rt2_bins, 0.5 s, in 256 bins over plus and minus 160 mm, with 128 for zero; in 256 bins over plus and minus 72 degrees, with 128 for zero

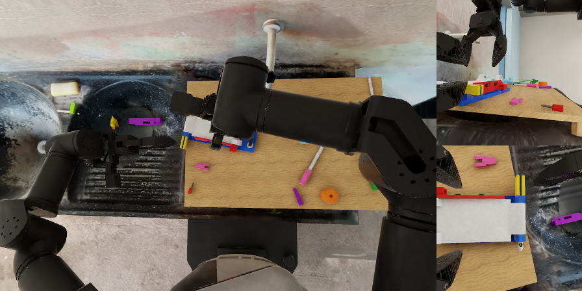R 432 67 109, 5 19 -98, 98 -20 1, 91. L 389 213 96, 9 -100 0, -1 0 -100, 25. Camera 281 -5 890, 12 9 -99, 1 -100 -9

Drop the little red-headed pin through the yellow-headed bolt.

0 128 128 132 128 128 128 0 128 128 128 128 128 128 186
